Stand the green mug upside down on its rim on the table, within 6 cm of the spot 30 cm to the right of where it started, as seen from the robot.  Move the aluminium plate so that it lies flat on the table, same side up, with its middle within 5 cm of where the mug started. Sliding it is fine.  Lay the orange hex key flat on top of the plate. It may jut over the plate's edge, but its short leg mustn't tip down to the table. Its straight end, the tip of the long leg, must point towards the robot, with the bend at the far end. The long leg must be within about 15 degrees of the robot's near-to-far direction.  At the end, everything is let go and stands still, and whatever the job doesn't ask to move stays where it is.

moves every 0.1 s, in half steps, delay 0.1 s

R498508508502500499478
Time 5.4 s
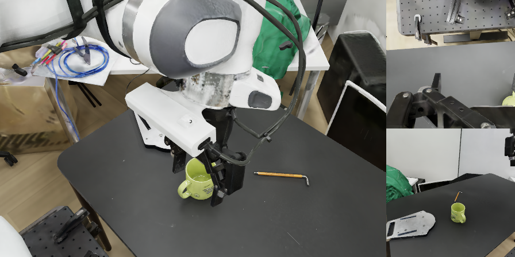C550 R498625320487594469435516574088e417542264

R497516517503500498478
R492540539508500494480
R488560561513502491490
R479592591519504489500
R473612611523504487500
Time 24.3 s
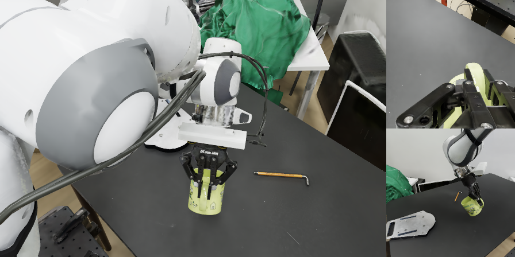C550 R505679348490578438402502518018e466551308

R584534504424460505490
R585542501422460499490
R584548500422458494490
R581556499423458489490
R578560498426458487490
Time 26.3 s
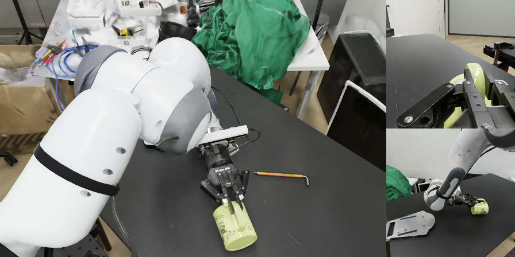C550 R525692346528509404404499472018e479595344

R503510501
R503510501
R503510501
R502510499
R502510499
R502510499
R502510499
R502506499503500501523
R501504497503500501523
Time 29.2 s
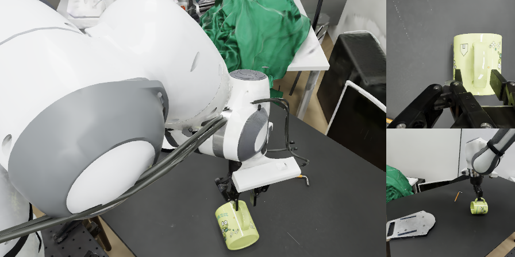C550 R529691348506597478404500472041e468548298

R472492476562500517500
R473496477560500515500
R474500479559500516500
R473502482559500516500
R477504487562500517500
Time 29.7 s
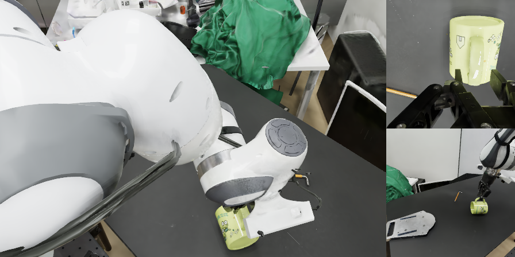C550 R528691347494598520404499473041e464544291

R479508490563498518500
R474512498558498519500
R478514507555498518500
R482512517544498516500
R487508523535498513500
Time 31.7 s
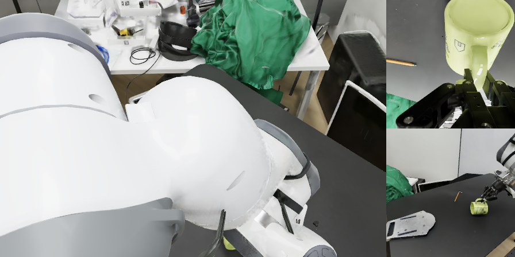C550 R525694346482576562404500472018e474548282

hold
hold
hold
hold
hold
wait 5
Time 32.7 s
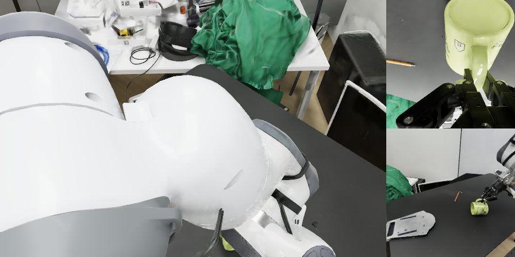C550 R525694345482577562404500472018e473548283

R504498502
R504492502
R503484501
R508468497491498497490
R513454494478494493490
R522450486454486485490
R526450481432478478490
R536462478418474468490
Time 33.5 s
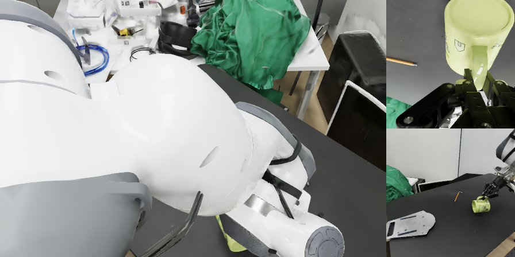C550 R527689343482583552406500467018e467545285

R547472481415474458490
R549488484425478459490
R547500491444484463490
R548512489450484464490
R547514495463488469490
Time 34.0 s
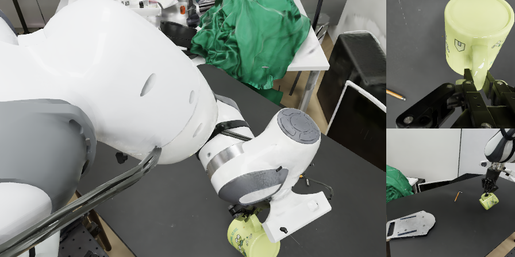C550 R530685338495600504413497451018e458542290

R549526498459486467490
R545526511470488472490
R550538510458482466490
R551554504450478461490
R547550509460482464490
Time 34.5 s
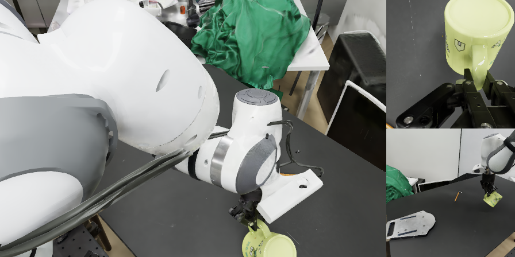C550 R535687333515596476418499443018e462544293

R550564510456480459490
R553578508451478456490
R560592503443472447490
R550596514456476455490
R542596523470482465490
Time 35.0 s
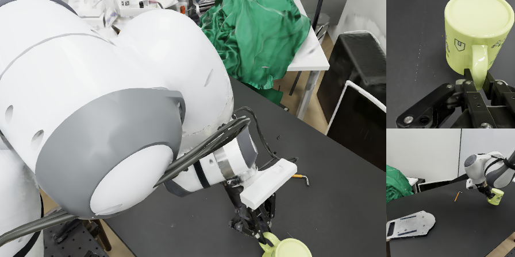C550 R541696328544575451426498432018e473551301

R532584527484488479490
R529568522494492487490
R526550521497494492490
R522538519500494493490
R517528518501494494490
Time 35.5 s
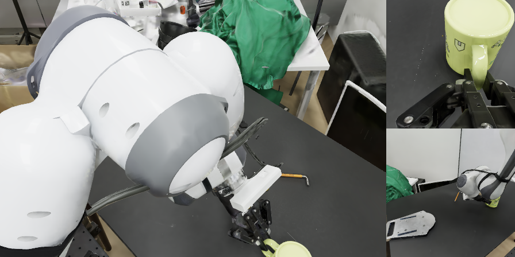C550 R544707329552565445429498430018e482561310

R512522518501494494490
R509520518499494496490
R508520519499494496490
R508520519499494496490
R506520516501494497490
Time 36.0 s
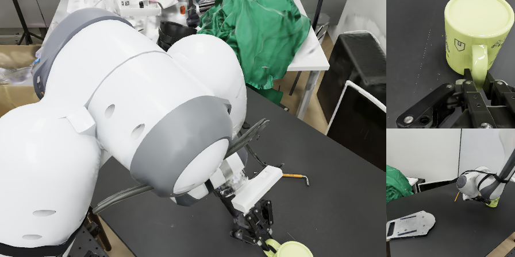C550 R545708330554565446429499429018e483562311

R505516511
R502512506
R499510503
R498510501
R497510499
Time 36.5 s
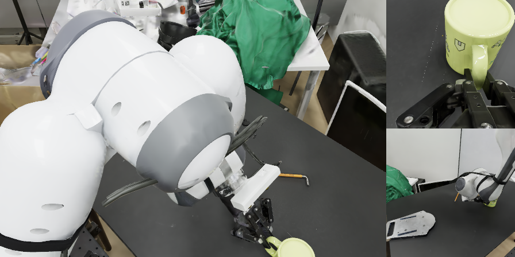C550 R546709331556563447431500428018e484563313

R497510499
R497510499501500502527
R497510499501500502527
R497510499502500503527
R496506501501500502518
R498500501503500501509
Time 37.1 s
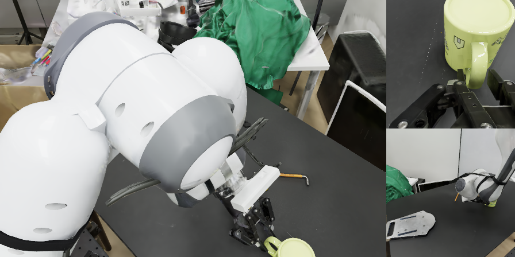C550 R546710331556563446431499427039e484564313

R499494503
R499494503
R500492500
R499492498
R499492498
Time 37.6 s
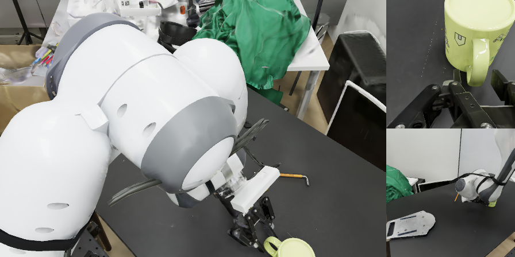C550 R546711332556564447431500427044e484564313

R499492498
R499494498
R491488504
R482482509
R463462527
R443444545499504503500
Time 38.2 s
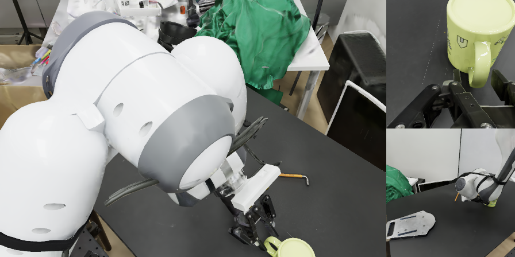C550 R546709333556564448431501427044e483563313

R422420574506516501500
R412400592508526502500
R406386608512536499500
R407382617516542499500
R406398625519548499500
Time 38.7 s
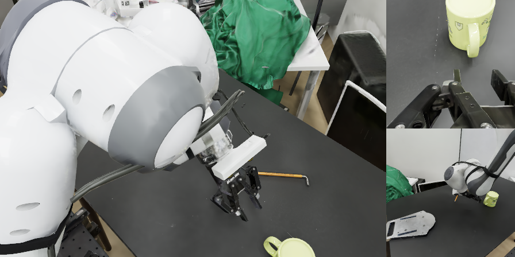C550 R534696349550569448423508437044e474557313

R402416628522552500500
R398448632524558501500
R393474639526562502500
R390502645527566501500
R386524653527570504500
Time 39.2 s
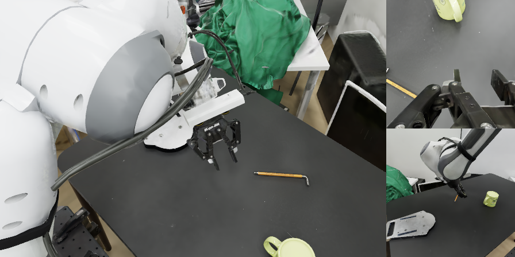C550 R518681374536579450408521467044e467555316

R382540658528572506500
R381546661529572507500
R380548662529572507500
R381546664529572507500
R378544667531570506500
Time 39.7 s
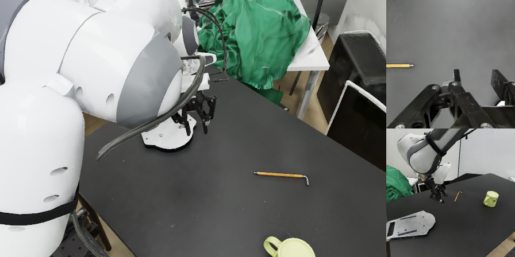C550 R500684402519590460404526513044e468563327

R378546670532570508500
R378546670533570507500
R379548669533570507500
R381548668532570505500
R383550667531568506500
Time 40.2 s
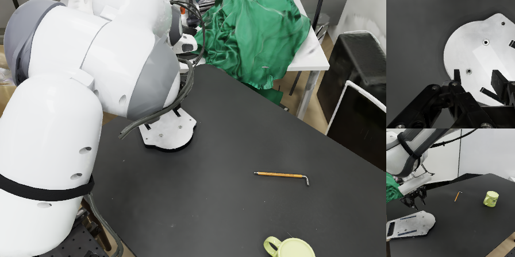C550 R480688433506598479420517557044e466573338

R387556662528562506500
R391562654525558505500
R403578636518544505500
R412590621512534507500
R430594597504520507500
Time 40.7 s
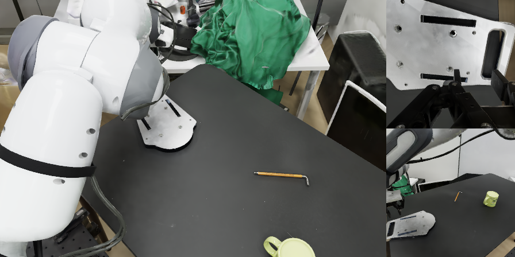C550 R463694460503600498444503583044e459585348

R444594578500512507500
R458578557497506507500
R468564538494504506500
R473546518492504506500
R479532504490502507500
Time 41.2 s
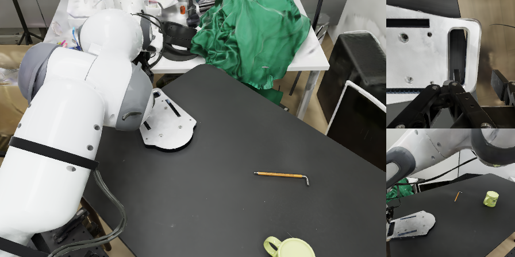C550 R457705473502600503449498586044e454601356

R478524496490502507500
R479520490490502507500
R477520487489500505500
R476522485489500505500
R478520488491500504500
